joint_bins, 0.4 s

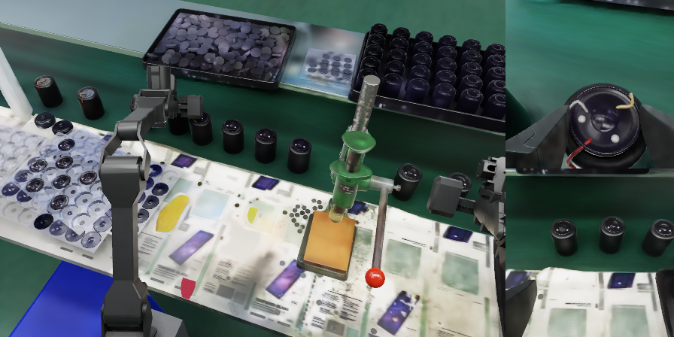R joints 1 70 75 -44 0 0, 354 -277 284, 77 1 -64, 2 -100 0, 86. L joints 18 135 105 -10 0 1, 605 474 78, 74 23 -63, 30 -96 0, 41. Camera -188 -36 891, 61 21 -77, 32 -95 0

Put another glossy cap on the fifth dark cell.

128 128 128 128 128 128 255 128 128 130 125 127 128 218
